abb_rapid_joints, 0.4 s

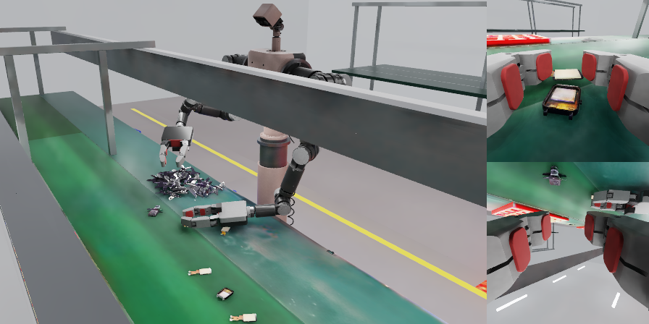R joints -89 101 -95 106 46 -69 -60, 502 -90 169, 47 80 -36, -86 51 1, 56. L joints -92 -95 147 -15 -34 -69 11, 551 202 33, 90 -43 -9, -44 -90 -3, 35. Torso joints 97. Base. Camera 1061 1714 855, -43 -83 -34, -89 46 0
T_ROB_R: MoveAbsJ [-89.0,100.8,-95.0,106.5,46.4,-68.7,-60.2], vmax, fine, tool0;
T_ROB_R: g_MoveTo 56.0;
T_ROB_L: MoveAbsJ [-91.9,-94.8,147.4,-14.6,-34.1,-69.1,11.3], vmax, fine, tool0;
T_ROB_L: g_MoveTo 34.9;
Set_torso [96.6];
Set_base [0.0,0.0,0.0];

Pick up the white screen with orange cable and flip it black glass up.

T_ROB_R: MoveAbsJ [-89.1,100.7,-94.8,105.6,46.9,-68.2,-61.1], vmax, fine, tool0;
T_ROB_R: g_MoveTo 55.4;
T_ROB_L: MoveAbsJ [-89.9,-94.0,147.3,-16.4,-33.8,-69.9,12.3], vmax, fine, tool0;
T_ROB_L: g_MoveTo 34.1;
Set_torso [101.5];
